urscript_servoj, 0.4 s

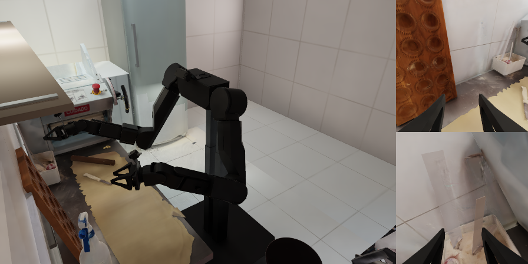R joints -36 3 -22 -76 -14 3 34, 652 -355 195, 98 -12 -17, -18 -91 -38, 49. L joints 16 -24 -11 106 35 -12 -31, 502 157 216, 85 -52 -9, -53 -85 0, 44. Camera 733 1026 867, -50 -72 -48, -82 57 0
servoj([-0.6277, 0.0464, -0.3791, -1.3208, -0.2443, 0.0599, 0.5856]) # right
rq_move(129) # right
servoj([0.2813, -0.4236, -0.1897, 1.8576, 0.6144, -0.2063, -0.5475]) # left
rq_move(143) # left

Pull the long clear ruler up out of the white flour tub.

servoj([-0.7067, 0.0727, -0.5075, -1.1298, -0.1753, 0.3796, 0.4291]) # right
rq_move(126) # right
rq_move(144) # left
